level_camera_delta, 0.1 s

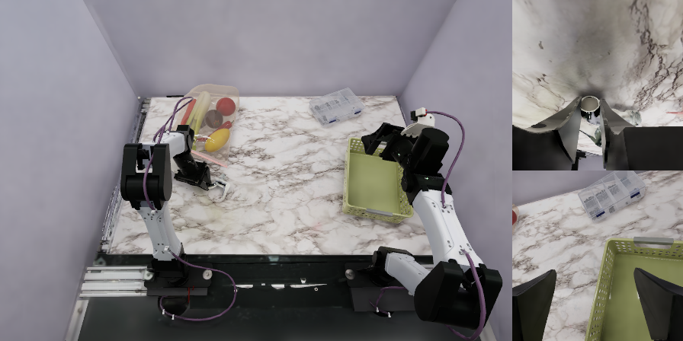R 368 681 519, -13 29 95, 95 31 4, 89. L -190 902 486, 11 99 -5, 33 1 94, 22. Camera 918, 0 86 52, 100 1 0

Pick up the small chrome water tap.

R492499499499495499467 L502484500501500500478
